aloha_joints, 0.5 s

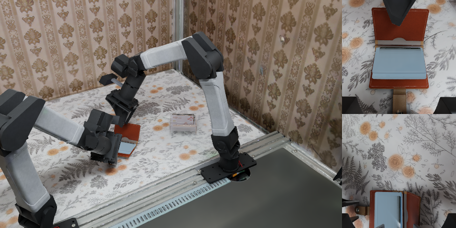R joints 30 108 83 -43 -24 -8, 310 -55 83, 9 52 -85, 69 -65 -32, 45. L joints -56 85 34 4 -9 -9, 203 44 17, 51 -47 -72, -68 -74 0, 36. Camera -630 252 762, 74 -39 -55, -47 -88 0
[-0.971, 1.480, 0.589, 0.077, -0.158, -0.164, 0.49, 0.522, 1.890, 1.447, -0.751, -0.413, -0.142, 0.60]

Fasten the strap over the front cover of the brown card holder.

[-0.974, 1.488, 0.581, 0.088, -0.163, -0.164, 0.42, 0.522, 1.890, 1.447, -0.751, -0.413, -0.142, 0.60]
